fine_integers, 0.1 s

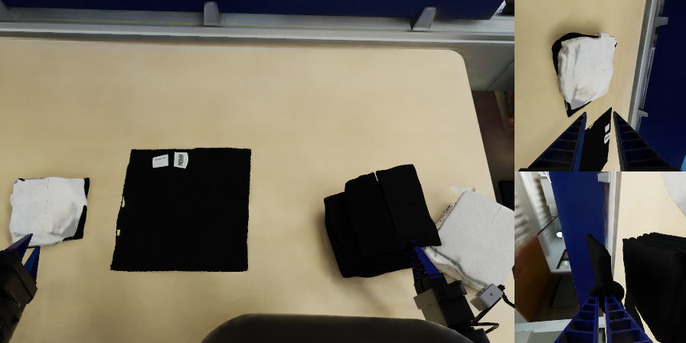R 322 -280 159, 97 22 -5, -5 -1 -100, 10. L 313 490 98, 85 15 -50, 49 9 87, 37. Camera 137 14 889, 41 2 -91, 4 -100 0
32216,-27989,15898,-13472,10825,-10219,961,31326,48988,9798,14634,17425,10074,3722

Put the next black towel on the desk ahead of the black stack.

32668,-27779,17435,-13455,10787,-10222,0,31308,48981,9794,14644,17422,10068,3804
